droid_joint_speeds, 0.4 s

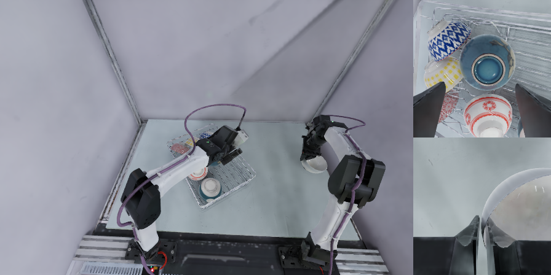R joints -12 120 105 -61 0 3, 417 -394 103, 24 -4 -97, -27 -96 -3, 6. L joints -42 104 90 -31 -19 21, 392 34 197, 71 -23 -66, -63 -63 -46, 83. Camera -83 70 830, 65 3 -76, 4 -100 -1

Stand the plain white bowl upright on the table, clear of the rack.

[0.00, 0.12, -0.21, 0.20, 0.03, 0.05, 1.00, 0.00, 0.00, 0.00, 0.00, 0.00, 0.00, 0.00]
